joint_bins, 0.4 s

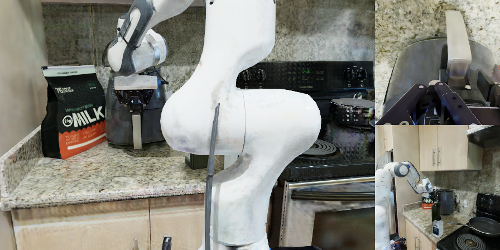R joints -7 11 26 -120 -25 153 34, 636 208 180, 41 2 -91, -4 100 1, 45. Camera -454 139 398, 96 -11 -25, -12 -99 0

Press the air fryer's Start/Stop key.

124 119 125 120 126 140 126 17
